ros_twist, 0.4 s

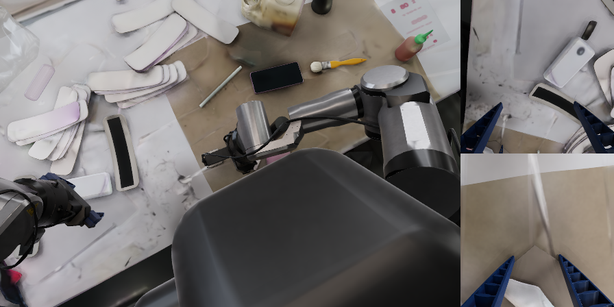R 252 -92 13, 1 16 -99, 100 -10 0, 64. L 308 307 171, 0 0 -100, 93 37 0, 100. Camera 138 -11 905, 15 -8 -99, -46 -89 0

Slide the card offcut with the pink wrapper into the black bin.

right_twist: {linear: {x: -0.008, y: -0.149, z: 0.001}, angular: {x: 0.00, y: 0.01, z: -0.19}}
right_gripper: {position: 0.064}
left_twist: {linear: {x: 0.000, y: 0.000, z: 0.000}, angular: {x: 0.00, y: 0.00, z: 0.00}}
left_gripper: {position: 0.100}
